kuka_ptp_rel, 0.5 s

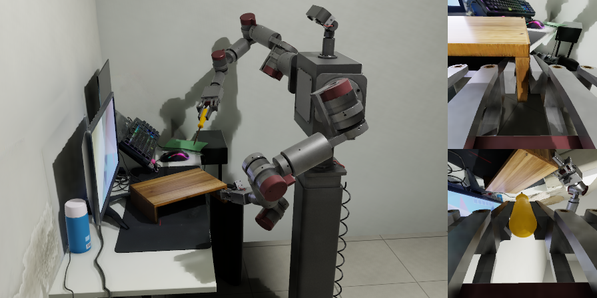R joints 33 14 -50 -108 0 -25 -86, 384 -260 259, 31 87 -38, -91 39 14, 19. L joints 25 64 54 -95 66 65 -146, 337 28 41, 46 -85 -26, -88 -47 0, 13. Camera 520 1773 856, -10 -93 -34, -99 11 0

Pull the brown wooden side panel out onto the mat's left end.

R: PTP_REL {A1 -10.90, A2 1.74, A3 5.52, A4 1.68, A5 11.98, A6 -0.95, A7 5.28}
R: GRIP(0.0)
L: GRIP(0.0)
